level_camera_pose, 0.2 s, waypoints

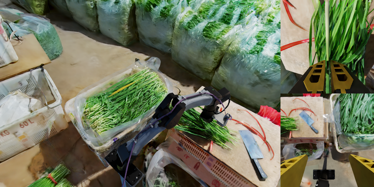R 574 604 131, 32 88 35, 74 0 -68, 93. L 389 850 602, 23 97 12, -60 24 -76, 7. Camera 929, 0 73 69, 100 0 0
R643651283532588535574500432093 L597712401523597512440524424007

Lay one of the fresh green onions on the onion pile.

L597713400522597511439523424005
